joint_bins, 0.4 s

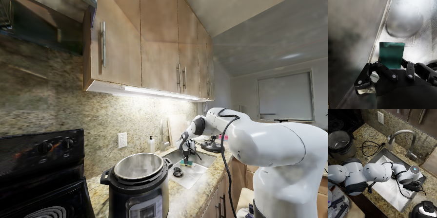R joints -39 75 2 -58 -8 141 -53, 601 -497 14, 5 -15 -99, -34 93 -16, 64. Camera 33 418 582, 70 -72 2, -72 -70 -3

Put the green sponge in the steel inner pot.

129 113 127 110 127 130 129 157
